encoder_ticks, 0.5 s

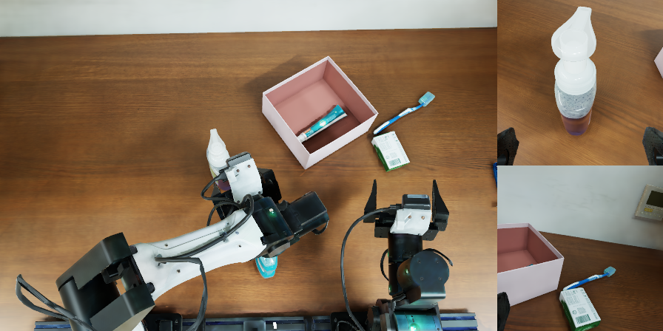R joints -2 1 1 -4 6 -13, 244 -276 192, 99 -14 -5, -12 -96 24, 98. L joints -62 98 67 -53 -57 -83, 276 35 155, 76 35 -55, 43 -90 2, 80. Camera -1 7 920, 37 0 -93, -1 -100 -1
2024,2055,2061,2003,2122,1899,98,1341,3167,2808,1447,1403,1099,80

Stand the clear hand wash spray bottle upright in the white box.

2024,2055,2061,2003,2122,1899,98,1342,3165,2804,1442,1380,1104,80
